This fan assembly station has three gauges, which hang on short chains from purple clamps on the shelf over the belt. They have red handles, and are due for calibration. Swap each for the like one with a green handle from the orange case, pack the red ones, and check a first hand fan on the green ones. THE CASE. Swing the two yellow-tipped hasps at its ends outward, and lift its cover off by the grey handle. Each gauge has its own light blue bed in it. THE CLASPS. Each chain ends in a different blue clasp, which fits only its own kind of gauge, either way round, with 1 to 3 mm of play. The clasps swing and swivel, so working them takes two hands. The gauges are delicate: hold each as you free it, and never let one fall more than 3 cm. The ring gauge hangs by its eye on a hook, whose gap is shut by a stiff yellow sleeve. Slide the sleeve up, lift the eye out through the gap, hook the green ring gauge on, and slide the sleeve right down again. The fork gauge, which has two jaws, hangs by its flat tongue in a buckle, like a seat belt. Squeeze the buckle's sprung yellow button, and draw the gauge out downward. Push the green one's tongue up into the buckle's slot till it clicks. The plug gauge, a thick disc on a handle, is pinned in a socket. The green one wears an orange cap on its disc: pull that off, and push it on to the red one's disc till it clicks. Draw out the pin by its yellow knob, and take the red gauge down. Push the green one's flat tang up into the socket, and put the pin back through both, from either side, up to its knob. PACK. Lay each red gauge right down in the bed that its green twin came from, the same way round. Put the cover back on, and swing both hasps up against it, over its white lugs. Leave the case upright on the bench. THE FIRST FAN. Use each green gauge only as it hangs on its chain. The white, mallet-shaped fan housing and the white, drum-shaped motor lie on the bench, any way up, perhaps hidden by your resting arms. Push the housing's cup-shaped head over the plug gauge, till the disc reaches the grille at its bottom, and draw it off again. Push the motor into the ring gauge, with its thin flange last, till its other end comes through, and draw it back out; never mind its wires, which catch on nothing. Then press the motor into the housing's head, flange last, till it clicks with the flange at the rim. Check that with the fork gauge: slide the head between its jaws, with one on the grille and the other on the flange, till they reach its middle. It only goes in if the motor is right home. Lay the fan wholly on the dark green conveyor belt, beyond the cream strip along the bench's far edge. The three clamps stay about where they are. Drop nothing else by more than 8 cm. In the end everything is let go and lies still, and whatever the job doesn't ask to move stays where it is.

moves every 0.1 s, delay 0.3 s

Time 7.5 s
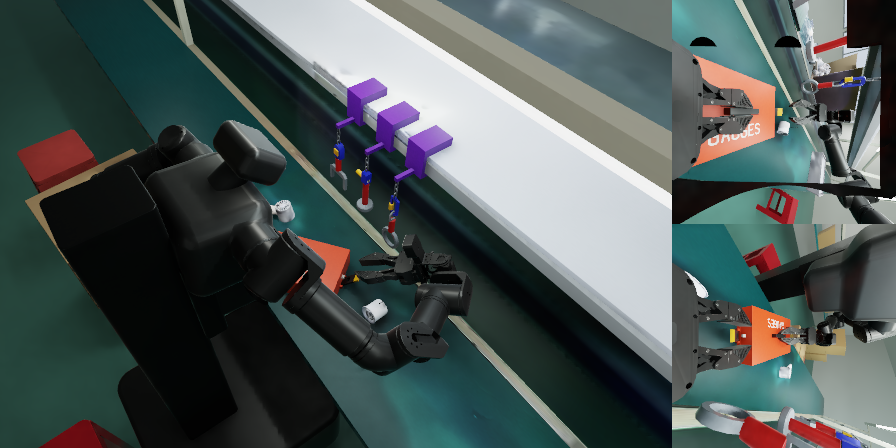C549 R518796467414543528530500595039e532746377 L476801481585545472469500405014e341747487

L495439511500497498490
L483460533499492496490
L472485552499487494490
L462509564500484498490
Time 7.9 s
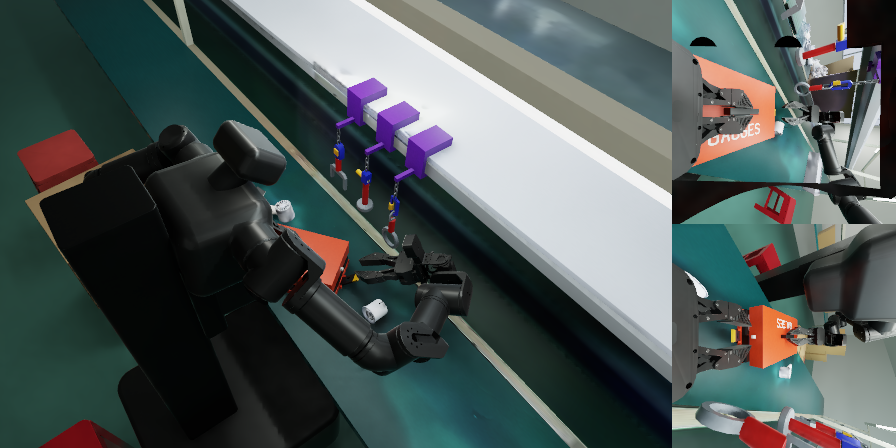C549 R518796467414543528530500595039e532746377 L475789482585546474470499404014e338742485

L463509562499485498490e493469494
L465506562499487498490e493478510
L465505561499489498490
L468501562498493499490
